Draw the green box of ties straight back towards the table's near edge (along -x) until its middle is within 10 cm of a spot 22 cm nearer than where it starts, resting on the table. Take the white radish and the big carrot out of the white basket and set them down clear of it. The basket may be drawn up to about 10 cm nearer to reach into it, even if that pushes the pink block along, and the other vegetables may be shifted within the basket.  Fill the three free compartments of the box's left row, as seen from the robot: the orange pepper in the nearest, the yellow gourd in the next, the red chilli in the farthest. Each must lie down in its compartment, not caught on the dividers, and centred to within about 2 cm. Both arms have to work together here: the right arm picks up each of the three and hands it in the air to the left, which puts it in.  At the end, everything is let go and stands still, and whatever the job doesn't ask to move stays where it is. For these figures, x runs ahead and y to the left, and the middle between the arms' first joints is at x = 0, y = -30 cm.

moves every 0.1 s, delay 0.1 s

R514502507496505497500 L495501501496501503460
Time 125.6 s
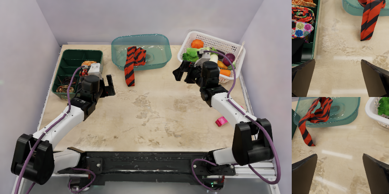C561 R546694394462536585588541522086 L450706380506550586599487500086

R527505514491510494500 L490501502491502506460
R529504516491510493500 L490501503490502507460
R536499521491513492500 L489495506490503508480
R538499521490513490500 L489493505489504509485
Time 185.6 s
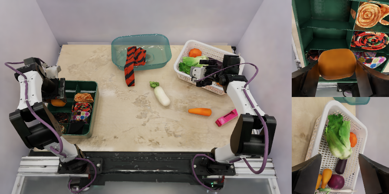C561 R569696396447557562508430571071 L397711361504597523600494507061

R533517513475518497500 L492509506501503502490
R536518513473519497500 L495507505
R537520510472519497500 L495507504
R537521509472519497500 L496507504
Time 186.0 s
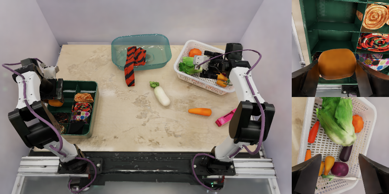C561 R580697404460570559517442580071 L394711362504597524600495505061

R537522506471519496500 L496507503
R537523505471519496500 L497505502
R536527504472518496500 L498502501
R533530500473516497500
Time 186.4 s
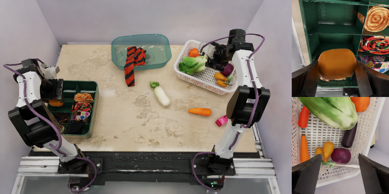C561 R594699414477584549530459586071 L394713363503597524600496504061

R528531495476514498500
R520532491480509500500
R513529488485506502500
R508526489489504503500
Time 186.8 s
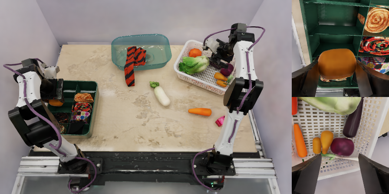C561 R602706417484592537538471588071 L393713363503597524600496504061

R505522492492502503500
R503518496494502503500
R502517498495501503500
R501516499496501503500
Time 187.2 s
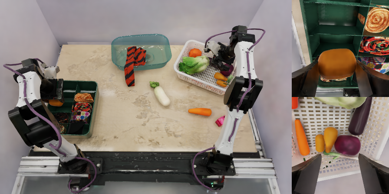C561 R605710416485593534540475588071 L393713363503597524600496504061

R501516499496501503500
R502516499496500502500
R501515500497500502500
R500513499497500502500
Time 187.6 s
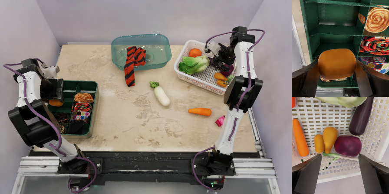C561 R606712416485593532541476588071 L393713363503597524600496504061

R499510499497500502500
R498509499498500503500
R498509499498500503500
R497509498497500503500
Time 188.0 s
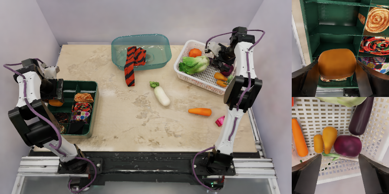C561 R606713416485594532541476588071 L393713363503597524600496504061

R497509498497500503500
R496508498498499503500
R496503498
R496498498
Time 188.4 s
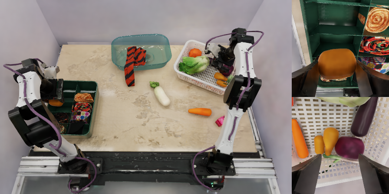C561 R606715416484594530541478589071 L393713363503597524600496504061

R497498498
R498498498
R498498498
R499498498
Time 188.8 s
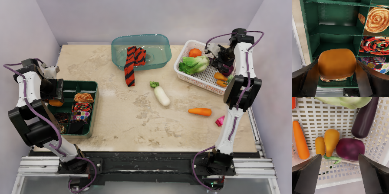C561 R606715416483594530541479589071 L393713363503597524600496504061

R500498498
R500498498
R500498499
R500497499
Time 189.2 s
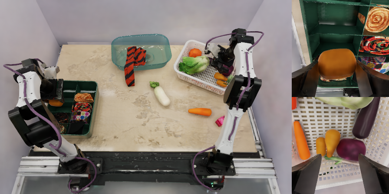C561 R606716416482594529541480589071 L393713363503597524600496504061

R500496500
R500495500
R500494501
R500494501
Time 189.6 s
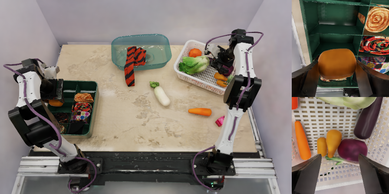C561 R605717415482594529541481589071 L393713363503597524600496504061

R495508500497498495480 L500511501503499500490
R489523499493495492480 L500523501505498499490
R491525499493495492485 L500521503505499500490
R490536499491495492500 L497517509507499500490
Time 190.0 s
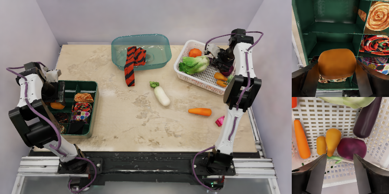C561 R605716415484595528540480590052 L395719360504598521600495504061

R492545500491495492500 L495514516510499501490
R499552502492497493500 L495518515509499501490
R502557504493498495500 L496522511507499500490
R503549506495499496500 L497514509505499500490
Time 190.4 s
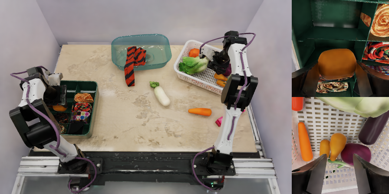C561 R603723414487597522534483592051 L394725361504596526600495504061

R504544508497499496500 L497513508504499500490
R504539508498499497500 L498513507
R504538508498500497500 L498514507
R503538506497500497500 L498513507
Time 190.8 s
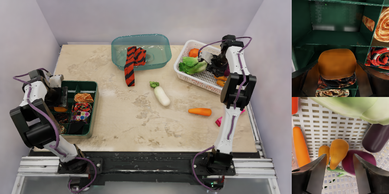C561 R603728415488597522534483593051 L394728361503596528600496504061

R505535504496500497500 L497513507
R506532501496500498500 L497514507
R507529500496500498500 L497515507
R508527500496500498500 L498515506
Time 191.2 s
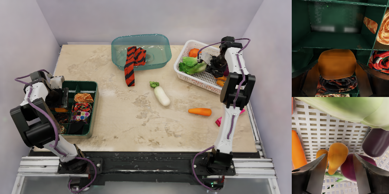C561 R603731416488597522533483593051 L394731361503596528600496504061

R508526499496500498500 L498514506
R507526499496500498500 L497511507
R506526499496501498500 L497509507
R505526499496501498500 L497507506
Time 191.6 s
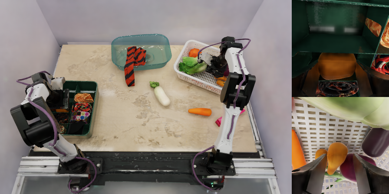C561 R604731416489597522533483593051 L394733361503596528600496504061

R504526499496501498500 L498506506
R504525500496501498500 L498505505
R504523499496501498500 L498505505
R503517499497500499500 L498505505
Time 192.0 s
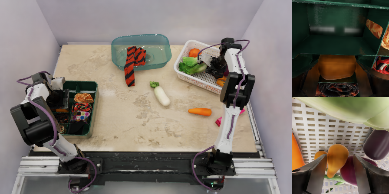C561 R605736416489598520533485593051 L394734362503596529600496504061

R502506500 L500503504
R501498501 L501501503
R501497501 L501499502
R501498501
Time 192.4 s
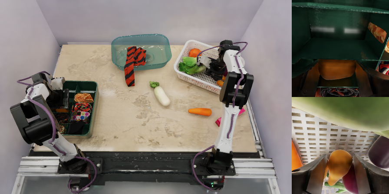C561 R605739416489598518533486593051 L393735363503596529600496505061

R501498500
R501498500
R501498500
R500498500
R500498500
R500498500
R500498500
R500498500500500500475 L500499500500500500514
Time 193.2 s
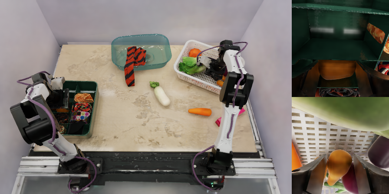C561 R605739416490598519532486593051 L394735363504595529600495505061

R500498500500500500475 L500500499499500500514
R500498500500500500482 L500500500500500500512
R500498500500500500487 L500500500
R500498500500500500487
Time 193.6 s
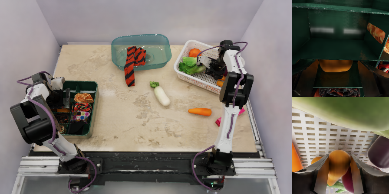C561 R605739416490598519532486593039 L394735363504596529600495505074

R500498500500500500487
hold
R498482498 L500486500
R496467496501500500490 L500472500
R496445496505500499490 L500459500
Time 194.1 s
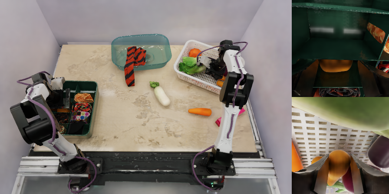C561 R605738416490598518532486594039 L394734362504596529600494505074

R495426498510500499490 L499448502
R496408500515501498490 L501442501
R496421503514501499490 L503456498
R496421503516501499490 L505457496
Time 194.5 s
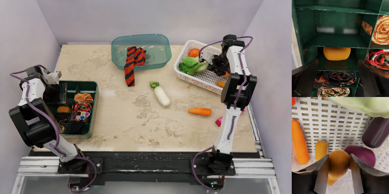C561 R605723415492597523532480593039 L393722364503595530600495505074

R488432499517504502490 L511456496501500498500
R480435495519507506490 L515447499504500498500
R471442494521509511490 L526448504510501497500
R464449500524510514490 L538454506514502496500
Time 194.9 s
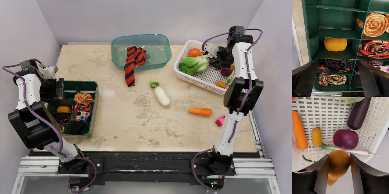C561 R605705413494593536535468588039 L394711364504595531600494506074

R465465507520508514490 L537467505513503495500
R461475509520507517490 L540475507514503494500
R459478511520508520490 L541483508514503492500
R465482507517506518490 L534490508511502493500
